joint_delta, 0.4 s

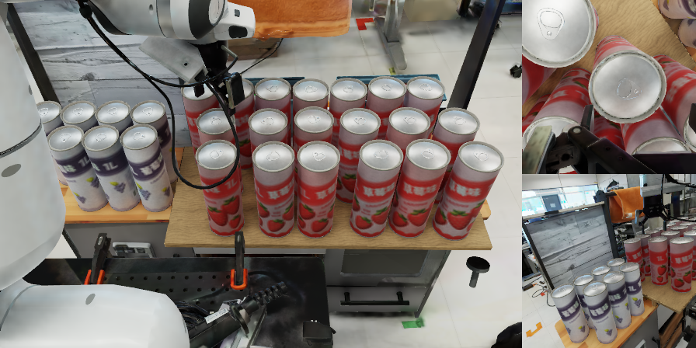R joints 3 19 -9 -119 5 140 31, 588 -55 304, 2 1 -100, 64 76 2, 88. Camera -131 -209 908, 66 6 -75, 5 -100 -4

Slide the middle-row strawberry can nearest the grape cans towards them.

R506514493488495514540501
